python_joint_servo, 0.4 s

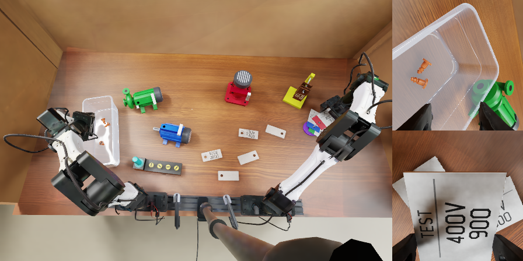R joints -36 135 121 -75 0 20, 367 -521 86, 0 1 -100, -85 -53 0, 63. L joints 48 85 52 -22 28 -33, 302 469 143, 69 7 -73, 70 -32 63, 37. Camera -37 23 930, 36 2 -93, 4 -100 -1
right.servo_j([-0.629, 2.361, 2.104, -1.317, -0.003, 0.351])
right.gripper.move(0.063)
left.servo_j([0.836, 1.488, 0.905, -0.376, 0.485, -0.578])
left.gripper.move(0.037)

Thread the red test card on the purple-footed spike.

right.servo_j([-0.631, 2.366, 2.038, -1.245, -0.010, 0.349])
right.gripper.move(0.058)
left.gripper.move(0.038)
